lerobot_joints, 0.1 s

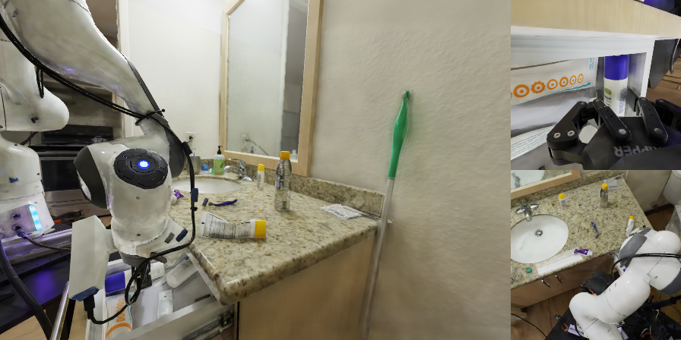R joints -105 34 13 -126 13 130 -71, 404 56 -97, -47 31 -83, -70 45 56, 42. Camera 819 -257 229, -38 92 -15, 92 38 4
{"j1.pos": -105.0, "j2.pos": 34.0, "j3.pos": 13.3, "j4.pos": -126.2, "j5.pos": 12.6, "j6.pos": 129.6, "j7.pos": -71.0, "grip.pos": 50}

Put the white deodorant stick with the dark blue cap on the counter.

{"j1.pos": -104.1, "j2.pos": 34.9, "j3.pos": 12.8, "j4.pos": -126.9, "j5.pos": 11.7, "j6.pos": 132.1, "j7.pos": -70.6, "grip.pos": 51}
